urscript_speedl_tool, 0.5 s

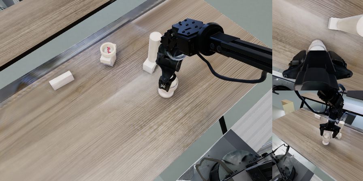R 82 475 286, -1 100 1, 43 0 90, 55. Camera 554, 0 89 46, 100 0 0

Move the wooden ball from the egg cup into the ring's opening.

speedl(in_tool([0.000, 0.000, 0.007, -0.01, 0.00, 0.00]), a=5)
rq_move(185)
